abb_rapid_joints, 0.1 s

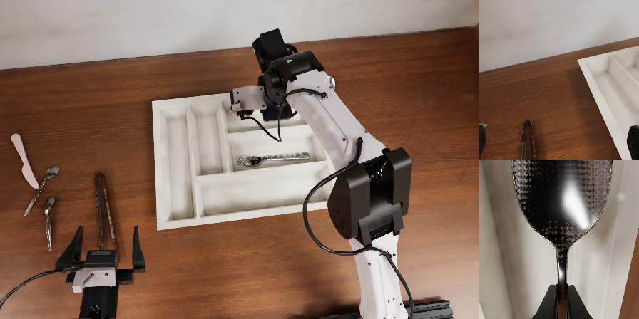R joints 16 140 127 -61 3 -76, 526 -114 71, 26 2 -96, 96 1 26, 7. L joints 0 1 0 -6 3 13, 244 240 167, 99 -5 -14, -8 -98 -21, 94. Camera 162 9 756, 32 -5 -95, -11 -99 1
T_ROB_R: MoveAbsJ [15.5,140.4,126.7,-60.6,3.3,-76.3], vmax, fine, tool0;
T_ROB_R: g_MoveTo 6.6;
T_ROB_L: MoveAbsJ [-0.1,0.7,0.1,-6.3,3.2,12.6], vmax, fine, tool0;
T_ROB_L: g_MoveTo 94.0;

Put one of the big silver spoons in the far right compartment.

T_ROB_R: MoveAbsJ [15.3,145.4,126.2,-59.1,3.4,-76.6], vmax, fine, tool0;
T_ROB_R: g_MoveTo 0.0;
